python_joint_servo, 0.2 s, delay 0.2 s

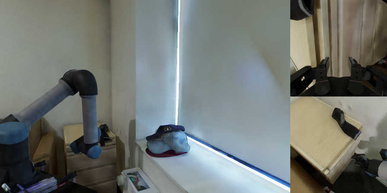R joints -198 -35 124 -200 -45 28, 582 140 -31, 45 60 -66, -40 -52 -76, 40. Camera -392 -802 524, 89 44 -12, 45 -90 1
arm.servo_j([-3.450, -0.610, 2.158, -3.482, -0.778, 0.496])
arm.gripper.move(0.040)

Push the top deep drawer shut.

arm.servo_j([-3.492, -0.694, 2.217, -3.418, -0.764, 0.439])
arm.gripper.move(0.085)
